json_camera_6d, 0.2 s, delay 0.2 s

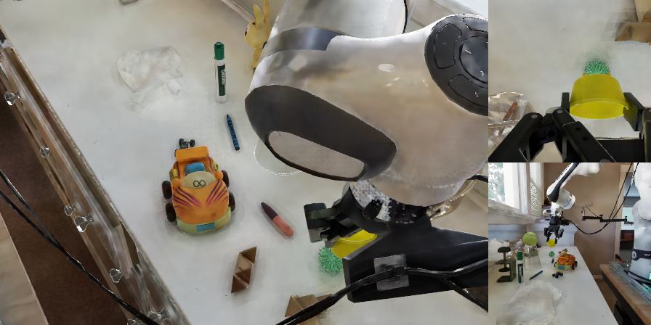R 130 86 616, -3 43 90, -99 12 -8, 58. Camera 603, 0 -69 -73
{"arm": {"position": [0.130, 0.086, 0.616], "rotation": [0.141, 0.897, -0.418, -0.990, 0.116, -0.084], "gripper": 0.058}}

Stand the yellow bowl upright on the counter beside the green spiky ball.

{"arm": {"position": [0.184, 0.117, 0.632], "rotation": [0.247, 0.958, -0.142, -0.956, 0.217, -0.195], "gripper": 0.017}}
